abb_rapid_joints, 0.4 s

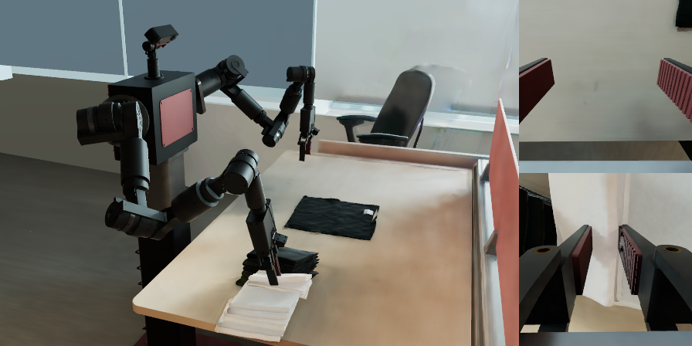R joints -76 52 133 -89 58 121 -1, 544 -478 118, 12 25 -96, 10 -97 -24, 23. L joints 51 72 -96 -112 -49 143 -50, 365 463 131, -3 -2 -100, 2 -100 2, 86. Camera 936 -1677 868, -32 88 -34, 94 34 0
T_ROB_R: MoveAbsJ [-76.2,52.0,132.7,-88.7,57.6,121.3,-0.9], vmax, fine, tool0;
T_ROB_R: g_MoveTo 23.4;
T_ROB_L: MoveAbsJ [51.1,72.4,-96.4,-112.5,-48.9,142.5,-50.2], vmax, fine, tool0;
T_ROB_L: g_MoveTo 85.6;

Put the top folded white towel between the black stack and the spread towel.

T_ROB_R: MoveAbsJ [-77.0,51.6,133.4,-87.8,57.8,120.7,-2.4], vmax, fine, tool0;
T_ROB_R: g_MoveTo 4.4;
